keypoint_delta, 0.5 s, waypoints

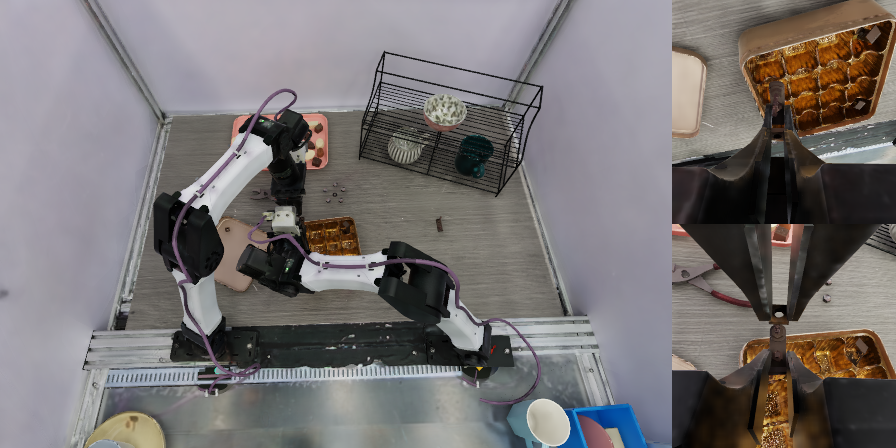R -100 826 408, 11 25 96, 98 -17 -7, 14. L -104 784 441, 17 99 3, 98 -16 -6, 12. Camera 939, -1 89 45, 100 1 0

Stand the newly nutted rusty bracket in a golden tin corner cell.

R501501500513501499485505501 L501511504488503501511499499
